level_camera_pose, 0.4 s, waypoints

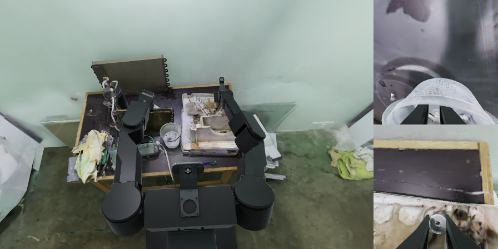R 181 1150 824, -4 83 55, 100 -1 9, 19. L -245 1180 735, -3 98 17, -30 15 -94, 12. Camera 1198, -2 88 48, 100 2 0
R545788456496583555600499509019 L439795434497598517470515406012

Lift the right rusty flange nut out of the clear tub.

R545789456496584554600499509000 L439795434497598517470515406000
